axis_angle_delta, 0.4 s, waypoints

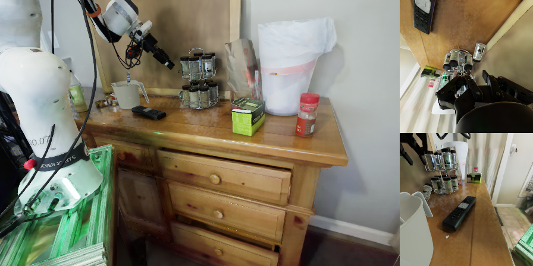R 413 444 185, 60 -21 -77, 33 94 0, 41. Camera 227 -579 348, 25 85 -46, 94 -32 -8

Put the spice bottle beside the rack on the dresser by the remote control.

position: 2.0 0.5 -12.3; rotation: 0.96 0.08 0.28 23.6; gripper: 5.4
